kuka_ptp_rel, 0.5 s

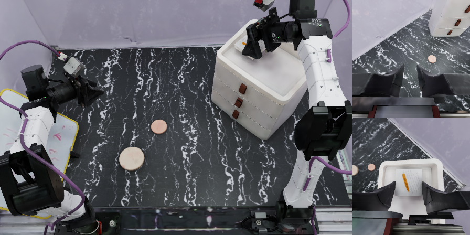R joints -1 112 119 -51 -36 -29, 492 -226 275, 59 57 -57, 69 -72 -1, 77. L joints 17 84 58 -8 61 29, 389 279 201, 64 -71 -27, -74 -67 2, 40. Camera -180 0 950, 51 2 -86, 0 -100 -3

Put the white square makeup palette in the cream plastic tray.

R: PTP_REL {A1 0.62, A2 0.74, A3 -0.48, A4 1.56, A5 0.45, A6 0.54}
R: GRIP(59.8)
L: GRIP(39.7)
